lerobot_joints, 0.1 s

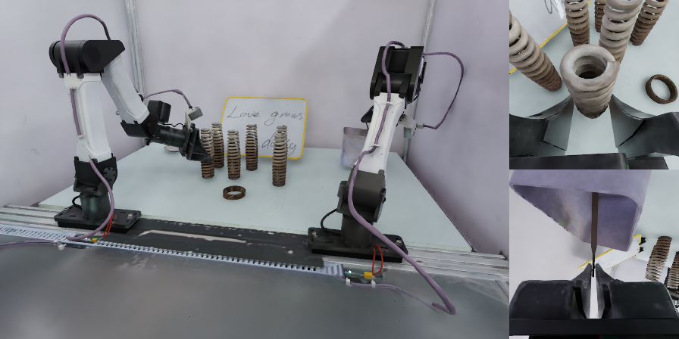R joints -21 132 126 -61 -32 97, 536 -385 176, 51 38 -78, -83 44 -33, 4. L joints -10 92 29 37 46 20, 335 133 82, 49 -81 -31, -85 -52 1, 48. Camera -598 -197 403, 92 17 -36, 18 -98 0
{"right_j1.pos": -21.4, "right_j2.pos": 132.1, "right_j3.pos": 125.8, "right_j4.pos": -60.8, "right_j5.pos": -32.2, "right_j6.pos": 97.1, "right_grip.pos": 5, "left_j1.pos": -9.6, "left_j2.pos": 92.5, "left_j3.pos": 29.1, "left_j4.pos": 36.5, "left_j5.pos": 46.0, "left_j6.pos": 19.7, "left_grip.pos": 56}

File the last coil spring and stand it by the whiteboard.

{"right_j1.pos": -21.6, "right_j2.pos": 132.2, "right_j3.pos": 125.1, "right_j4.pos": -61.6, "right_j5.pos": -33.4, "right_j6.pos": 97.4, "right_grip.pos": 0, "left_j1.pos": -9.6, "left_j2.pos": 92.5, "left_j3.pos": 29.1, "left_j4.pos": 36.5, "left_j5.pos": 46.0, "left_j6.pos": 19.7, "left_grip.pos": 4}
